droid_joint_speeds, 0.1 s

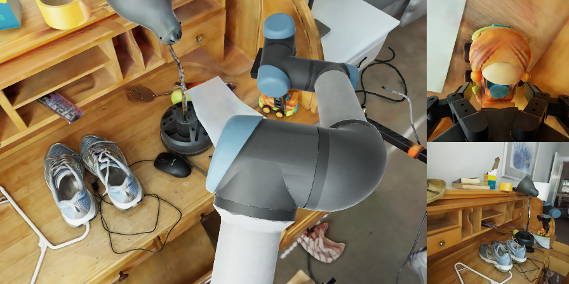R joints -229 -32 58 -123 -102 -82, 612 -585 188, -8 -23 -97, 53 -83 15, 74. Camera 176 31 1015, 44 -34 -83, -61 -79 0

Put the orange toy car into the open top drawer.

[0.00, 0.00, 0.00, 0.00, 0.00, 0.00, 0.13]
